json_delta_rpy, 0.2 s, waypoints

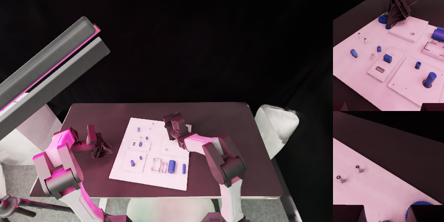R 468 -27 31, 75 35 -56, 43 -90 0, 12. L 347 286 76, 33 -82 -48, -93 -38 0, 28. Camera -89 2 882, 65 -1 -76, -3 -100 -1

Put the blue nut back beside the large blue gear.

{"right": {"position": {"x": -0.1, "y": -2.8, "z": 0.8}, "rotation": {"roll": -0.3, "pitch": -0.5, "yaw": -0.2}, "grip": 0.00}, "left": {"position": {"x": -0.2, "y": 0.0, "z": -0.1}, "rotation": {"roll": 0.1, "pitch": 0.0, "yaw": -0.1}, "grip": 0.39}}
